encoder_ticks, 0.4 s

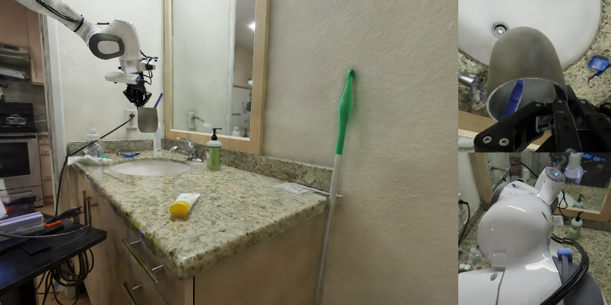R joints -47 -16 33 -134 35 135 -44, 541 -78 253, 37 17 -91, -15 98 12, 7. Camera -269 -847 228, 91 38 -15, 39 -92 3
1509,1862,2425,525,2441,3585,1548,7

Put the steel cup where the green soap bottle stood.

1498,1776,2355,485,2460,3533,1533,0
